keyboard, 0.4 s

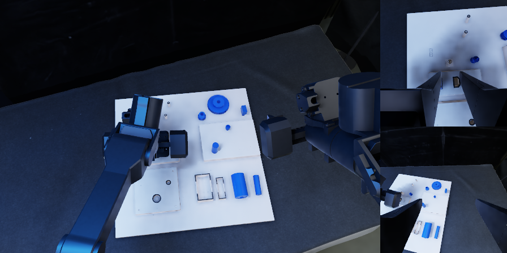R 189 502 276, -23 66 71, 96 2 29, 86. L -100 711 307, -2 88 47, 100 1 4, 29. Camera 771, 0 90 44, 100 0 0

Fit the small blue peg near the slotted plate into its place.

L> d47 f10 w34 e9
